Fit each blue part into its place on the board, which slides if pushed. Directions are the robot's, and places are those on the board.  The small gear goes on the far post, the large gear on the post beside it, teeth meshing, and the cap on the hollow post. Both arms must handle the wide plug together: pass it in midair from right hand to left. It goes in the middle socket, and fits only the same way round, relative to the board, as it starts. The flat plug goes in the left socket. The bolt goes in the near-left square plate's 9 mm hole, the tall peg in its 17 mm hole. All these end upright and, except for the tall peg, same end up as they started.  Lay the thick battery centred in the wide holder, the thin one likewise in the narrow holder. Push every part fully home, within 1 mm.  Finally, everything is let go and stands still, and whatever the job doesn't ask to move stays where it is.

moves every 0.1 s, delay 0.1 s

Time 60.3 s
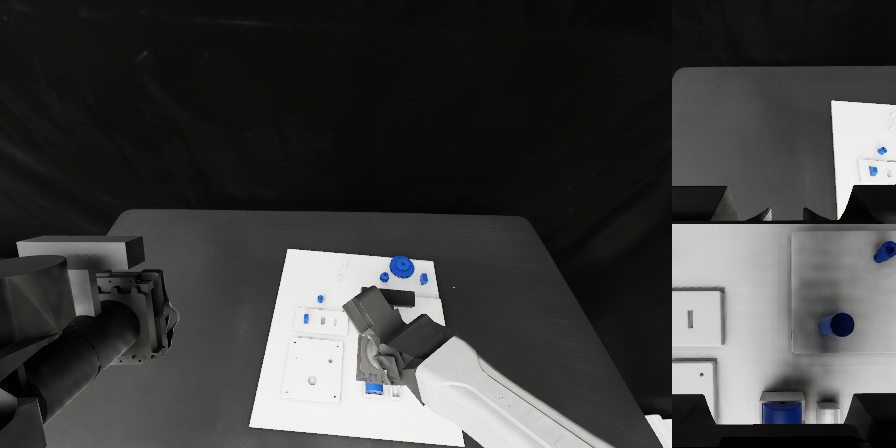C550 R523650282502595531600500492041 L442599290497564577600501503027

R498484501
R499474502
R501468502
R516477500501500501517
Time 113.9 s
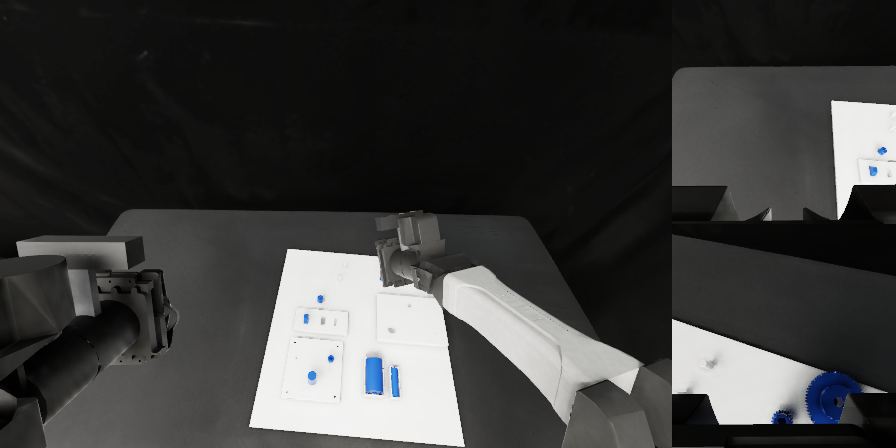C550 R535647335483576562597500526031 L442599290497564577600501503027

R498509504
R498510504
R498509504
R498506504
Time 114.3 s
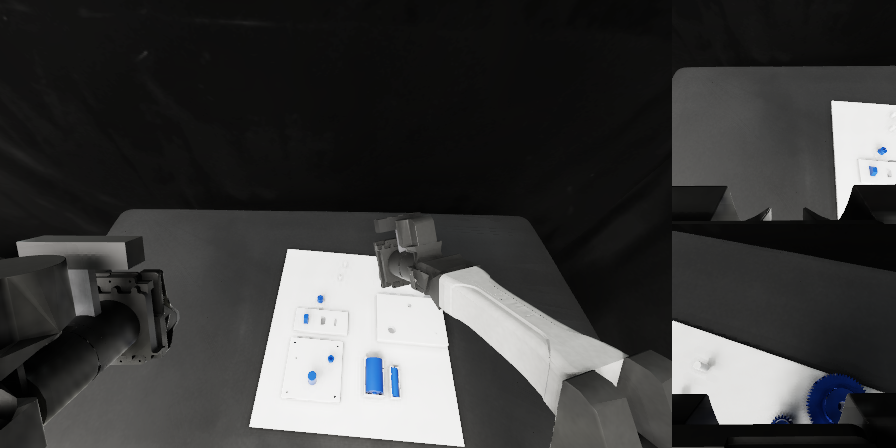C550 R535650336483576562597500526031 L442599290497564577600501503027

R498503503
R498500503
R498499503
R498499503
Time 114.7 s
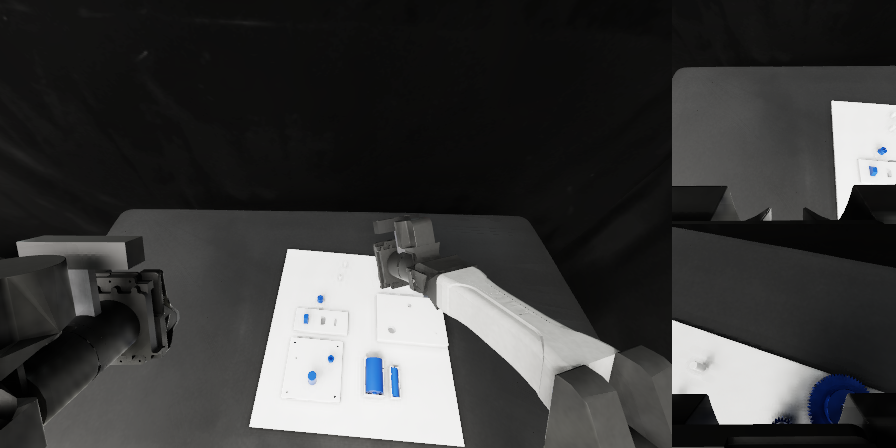C550 R535651336483577562597500526031 L442599290497564577600501503027

R498500502
hold
hold
hold
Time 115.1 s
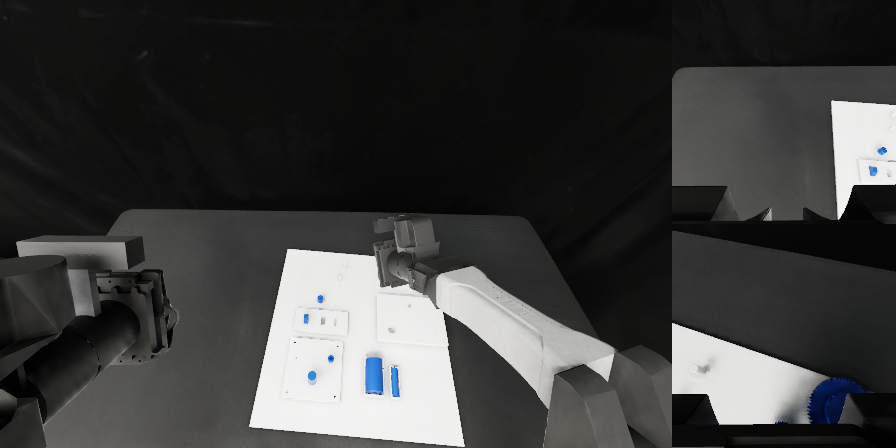C550 R535651337483576563596500526031 L442599290497564577600501503027

hold
R499500500500500499477
R499500500500500499477
R500500500500500499491
R500500499500500499495
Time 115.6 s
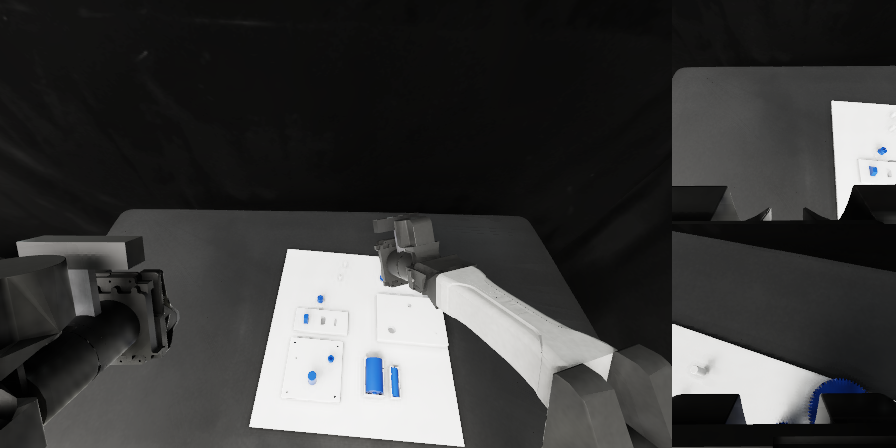C550 R534651337482576563596501526013 L442599290497564577600501503027

R500500499500500499495
R500500499500500500495
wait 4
R500488500
R499476500
